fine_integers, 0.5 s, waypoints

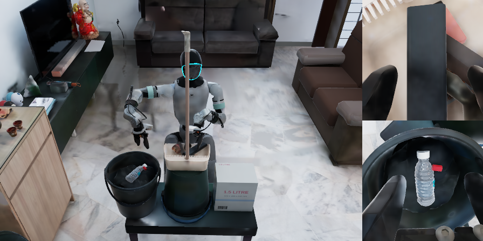R 236 -297 837, 11 13 -99, 65 74 17, 55. L 248 -23 818, 67 -32 -67, -59 -78 -22, 71. Camera 1514 -216 1900, -81 8 -58, 10 99 0
23646,-29703,83730,10793,28757,2427,5514,24825,-2296,81768,26264,-10255,12417,7087

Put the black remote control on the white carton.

23600,-29739,83726,10809,28734,2373,5614,26416,-2621,79684,26231,-10127,12485,6606
